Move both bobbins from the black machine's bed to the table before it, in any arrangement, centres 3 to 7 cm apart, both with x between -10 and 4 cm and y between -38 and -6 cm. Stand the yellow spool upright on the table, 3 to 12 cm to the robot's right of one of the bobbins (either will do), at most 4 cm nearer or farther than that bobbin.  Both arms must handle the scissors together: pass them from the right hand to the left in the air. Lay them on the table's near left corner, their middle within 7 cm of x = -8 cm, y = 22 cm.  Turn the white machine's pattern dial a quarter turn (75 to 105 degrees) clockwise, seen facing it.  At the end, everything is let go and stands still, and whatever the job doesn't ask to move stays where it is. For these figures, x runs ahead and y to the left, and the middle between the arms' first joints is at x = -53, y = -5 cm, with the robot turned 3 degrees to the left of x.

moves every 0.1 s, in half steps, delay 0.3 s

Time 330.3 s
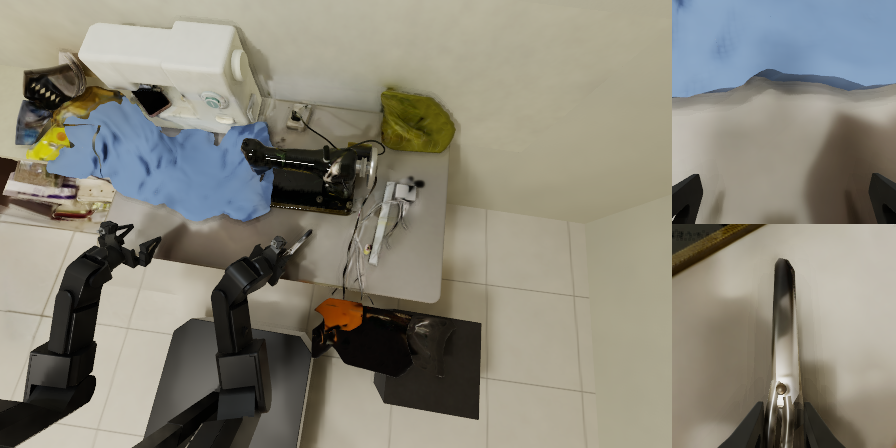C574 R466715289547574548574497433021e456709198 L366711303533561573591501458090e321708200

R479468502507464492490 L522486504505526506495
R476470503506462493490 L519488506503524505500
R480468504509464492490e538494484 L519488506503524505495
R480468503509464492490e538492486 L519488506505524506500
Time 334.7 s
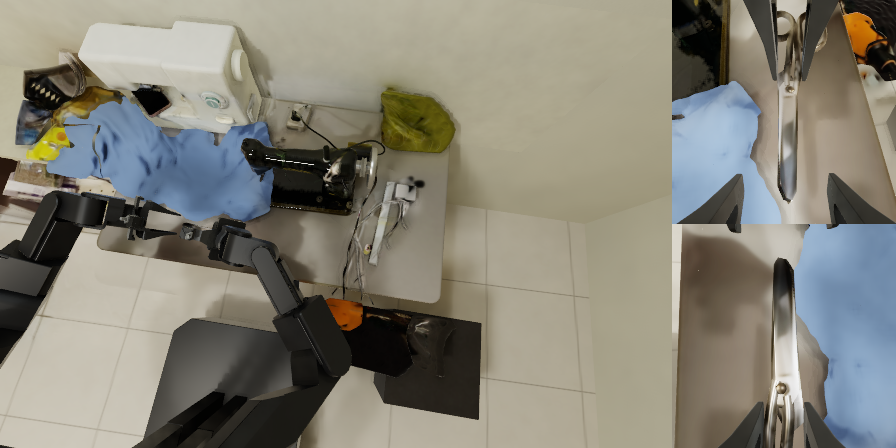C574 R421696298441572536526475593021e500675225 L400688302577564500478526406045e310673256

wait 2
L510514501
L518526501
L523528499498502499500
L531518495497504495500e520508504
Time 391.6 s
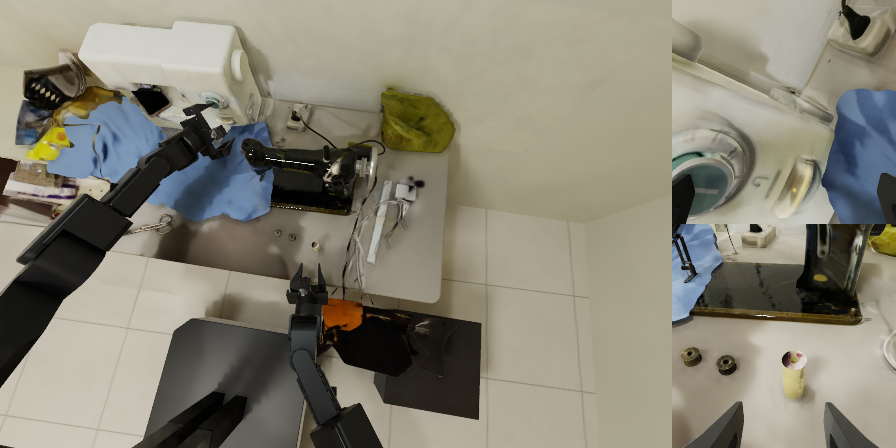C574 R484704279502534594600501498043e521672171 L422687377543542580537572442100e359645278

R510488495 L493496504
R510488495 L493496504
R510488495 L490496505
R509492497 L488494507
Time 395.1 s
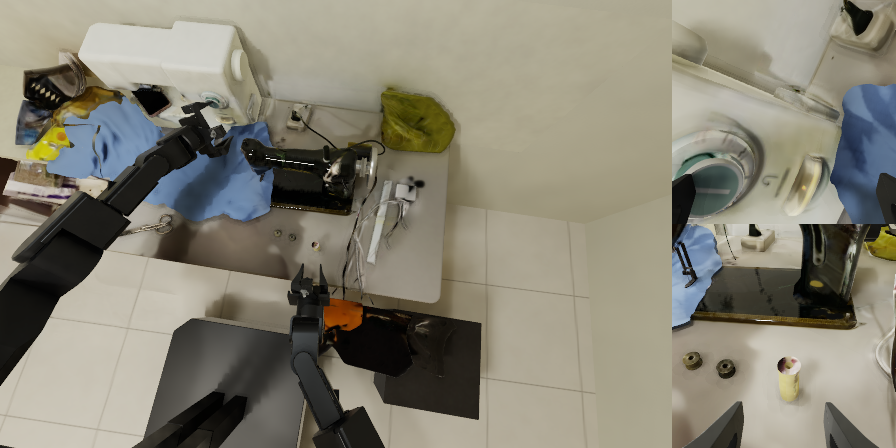C574 R485701278502534594600500498043e522670170 L421686378543542580534575443099e359644278

L498492508
L497492510
L498492508502500501500
L498494506501500502500
L497496503504502507500
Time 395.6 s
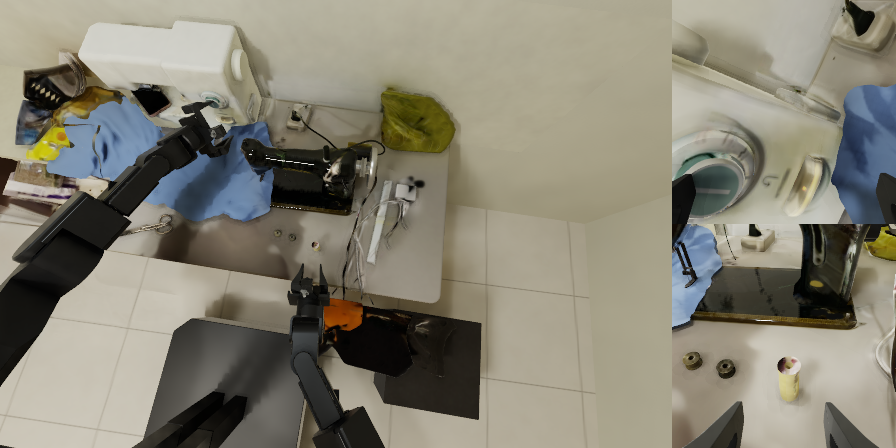C574 R485701278502534594600500498043e522670170 L421686378543542580534575443099e359644278

L497498503505502512500
L499496504505504512500
L501496502505504512500
L501496502505504512500
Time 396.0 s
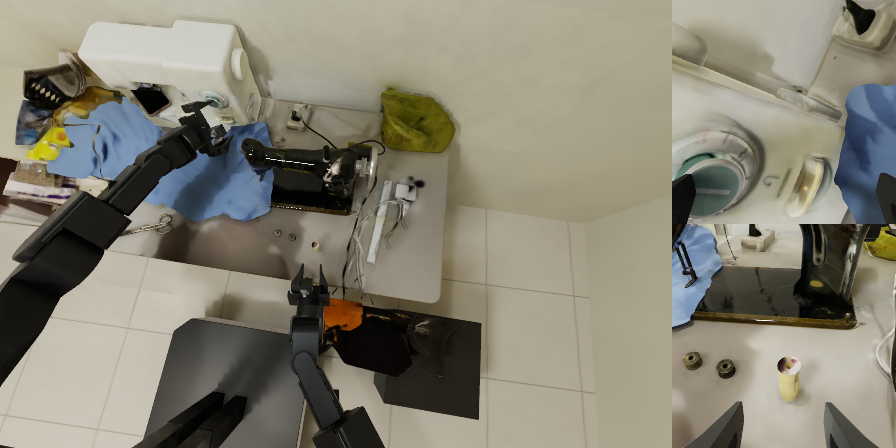C574 R485701278502534594600500498043e522670170 L421685379542542580532576444099e360643278

L502496501505504512500
L501496502505504512500
L501496502505504512500
L501496502505504512500
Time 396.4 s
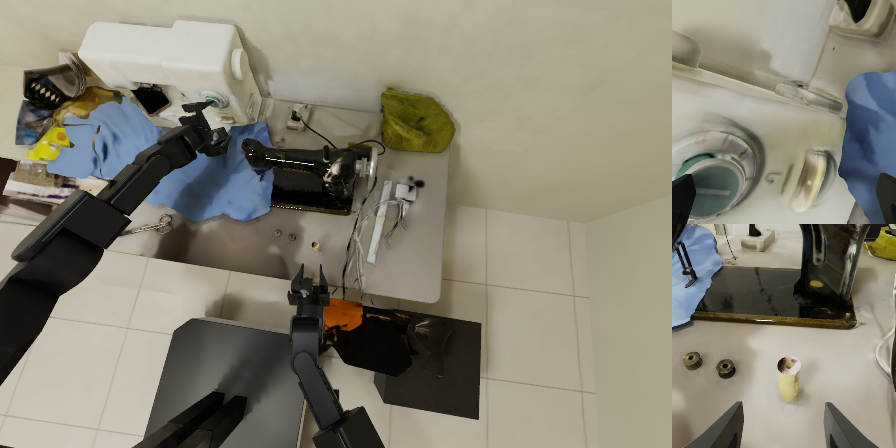C574 R485701278502534594600500498043e522670170 L420686379541543580525580445099e360642278

L501496502505504512500
L501496502507504512500
L501494502507504512500
L501494502505504512500
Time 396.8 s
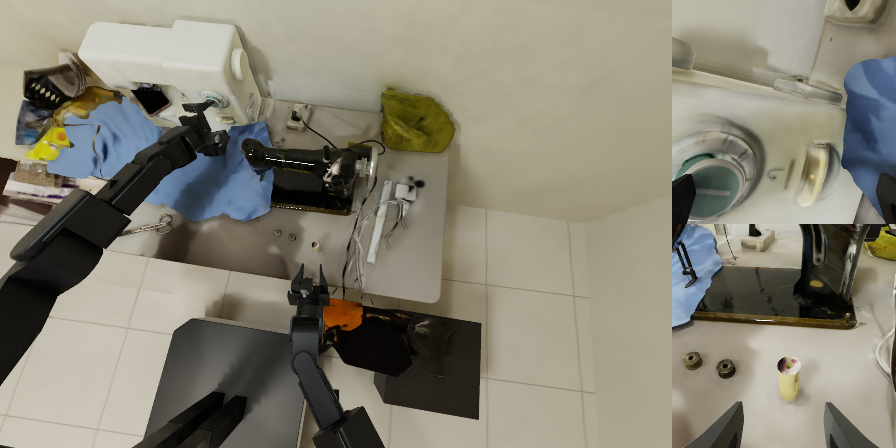C574 R485701278502534594600500498043e522670170 L420687379540544581517583446099e360641278

L501494502505504512500
L501494502505504512500
L501494502505504510500
L501494504505504512500
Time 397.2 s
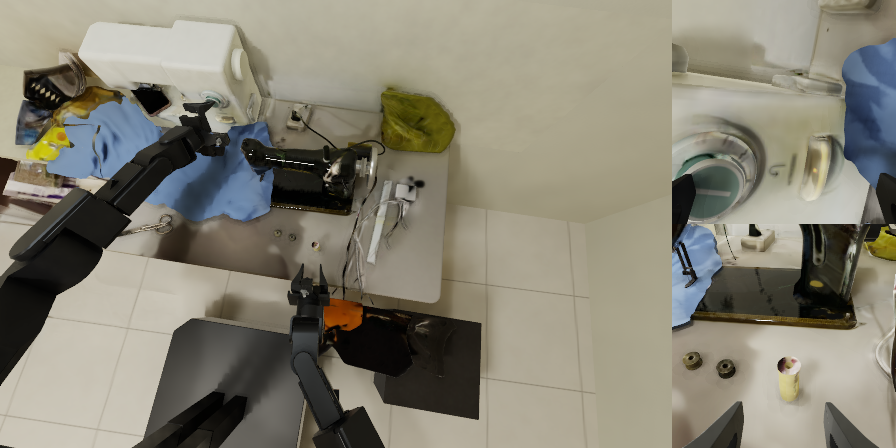C574 R485701278502534594600500498043e522670170 L419687379538545581509585449099e361640279

L501494504507504512500
L499494504507504512500
L496494505505502512500
L501492502505504512500
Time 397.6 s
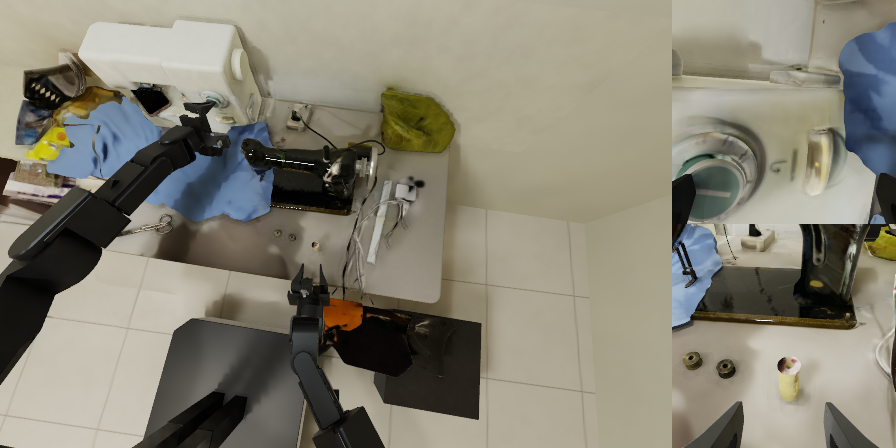C574 R485701278502534594600500498043e522670170 L418688379537545581502587451099e361640279

L501492504505504512500
L501492504507504512500
L501492504507502512500
L498492506505502512500
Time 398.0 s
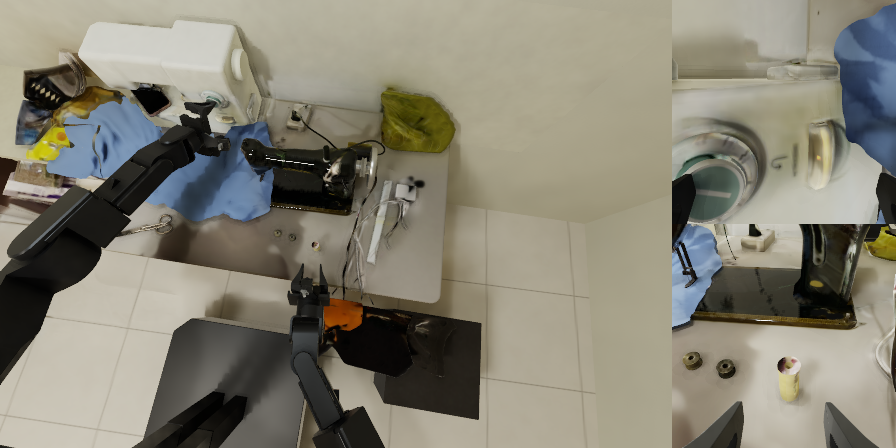C574 R485701278502534594600500498043e522670170 L417688379535546582494588453099e362639279

L501492504505502512500
L496492507507502512500
L496492507507502512500
L496492505507502512500
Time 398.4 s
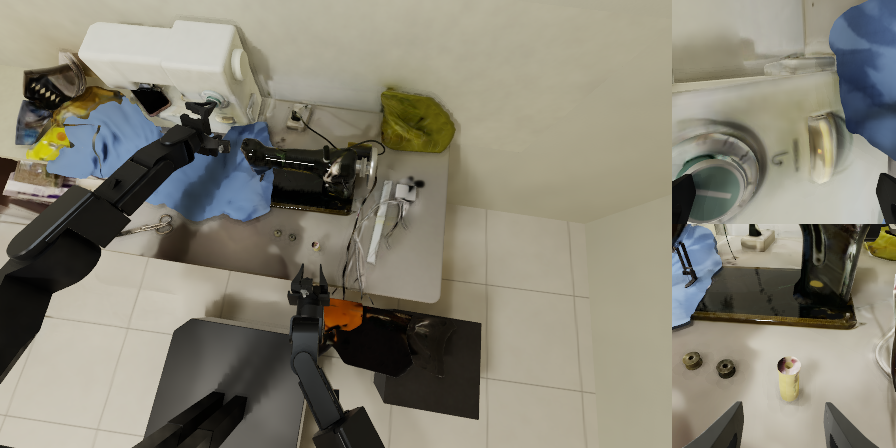C574 R485701278502534594600500498043e522670170 L416688380534546582486589456099e362638279

L496490505505502512500
L498490506505502512500
L503490505507504512500
L498490506507504512500
